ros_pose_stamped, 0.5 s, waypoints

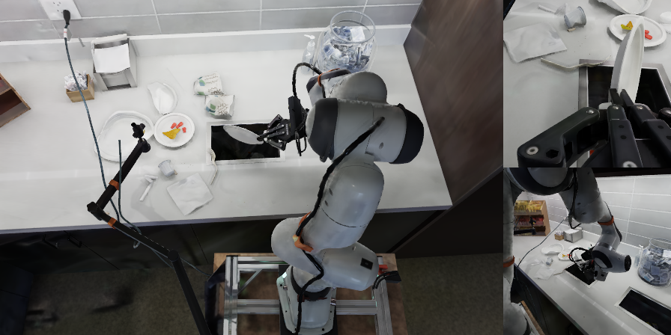R 452 141 121, -2 88 -47, 100 5 6, 5. Camera -231 168 1257, 45 0 -89, 1 -100 0
pose: {position: {x: 0.4525, y: 0.1406, z: 0.1208}, orientation: {x: -0.578, y: -0.633, z: -0.374, w: 0.354}}
gripper: {position: 0.0050}

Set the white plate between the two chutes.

pose: {position: {x: 0.4835, y: 0.0029, z: 0.0830}, orientation: {x: -0.342, y: -0.800, z: -0.491, w: 0.049}}
gripper: {position: 0.0002}
